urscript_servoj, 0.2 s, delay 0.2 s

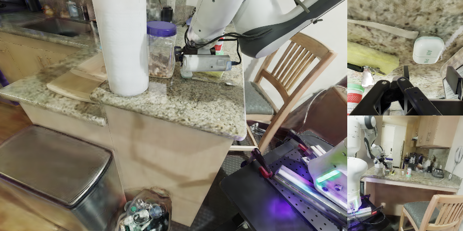R joints 22 3 13 -132 -61 142 102, 526 262 56, 58 -25 -78, 38 92 -1, 55. Camera 33 631 329, 63 -41 -66, -49 -87 8
servoj([0.3781, 0.0530, 0.2271, -2.3045, -1.0579, 2.4722, 1.7859])
rq_move(93)

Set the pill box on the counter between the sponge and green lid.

servoj([0.3763, 0.1306, 0.2117, -2.2989, -1.1532, 2.5212, 1.8751])
